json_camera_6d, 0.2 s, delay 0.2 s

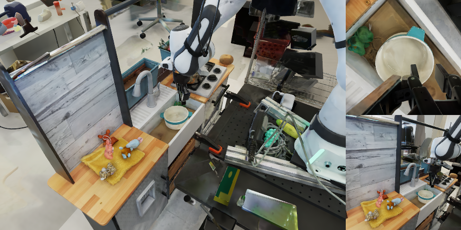R 46 -68 1123, 5 75 66, 27 63 -73, 30. Camera 926, 0 -71 -71
{"arm": {"position": [0.046, -0.068, 1.123], "rotation": [0.961, -0.218, 0.167, 0.269, 0.627, -0.731], "gripper": 0.030}}

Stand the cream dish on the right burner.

{"arm": {"position": [0.036, -0.040, 1.112], "rotation": [0.971, -0.205, 0.122, 0.227, 0.640, -0.734], "gripper": 0.030}}
